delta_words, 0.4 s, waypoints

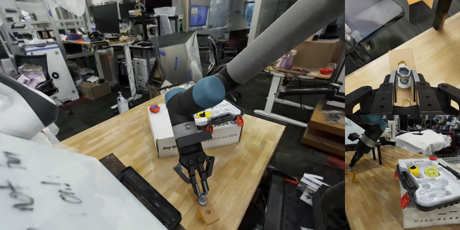R 66 433 314, 22 75 -62, -95 2 -31, 16. Camera 559, -2 50 86, 100 4 0

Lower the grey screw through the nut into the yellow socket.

R down 5 away 1 tipaway 0 close 16
